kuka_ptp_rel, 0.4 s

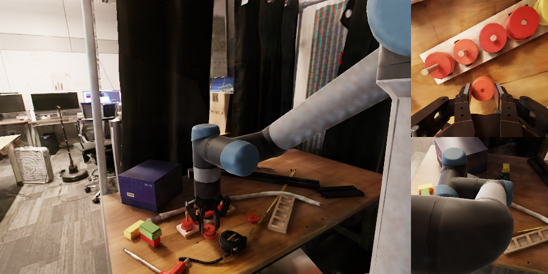R joints -181 -87 124 -127 -90 23, 434 126 36, 0 0 -100, -41 -91 0, 33. Camera -8 447 444, 79 -57 -24, -59 -81 -3

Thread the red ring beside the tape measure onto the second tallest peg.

PTP_REL {A1 -0.09, A2 -1.63, A3 -3.22, A4 4.72, A5 0.13, A6 13.86}
GRIP(0.1)
